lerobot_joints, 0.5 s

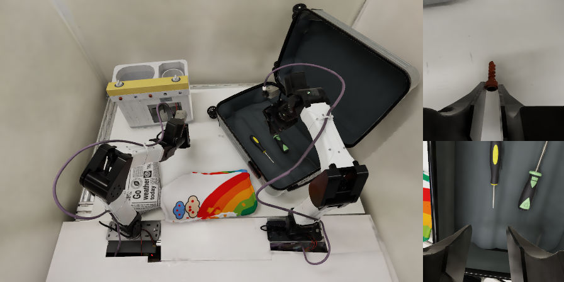R joints 7 91 94 -70 -13 -26, 327 -240 228, 36 27 -89, 59 -81 -1, 42. L joints -28 98 49 9 -11 -21, 386 121 64, 76 -19 -63, -11 -98 17, 13. Camera -174 -17 949, 53 2 -85, 1 -100 -2
{"right_j1.pos": 7.0, "right_j2.pos": 90.7, "right_j3.pos": 93.7, "right_j4.pos": -69.6, "right_j5.pos": -13.1, "right_j6.pos": -26.0, "right_grip.pos": 48, "left_j1.pos": -28.2, "left_j2.pos": 97.8, "left_j3.pos": 49.0, "left_j4.pos": 8.8, "left_j5.pos": -10.8, "left_j6.pos": -21.0, "left_grip.pos": 15}

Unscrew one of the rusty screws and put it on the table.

{"right_j1.pos": 7.0, "right_j2.pos": 90.7, "right_j3.pos": 93.7, "right_j4.pos": -69.6, "right_j5.pos": -13.1, "right_j6.pos": -26.0, "right_grip.pos": 48, "left_j1.pos": -27.3, "left_j2.pos": 103.9, "left_j3.pos": 50.9, "left_j4.pos": 11.3, "left_j5.pos": -8.3, "left_j6.pos": -20.8, "left_grip.pos": 0}
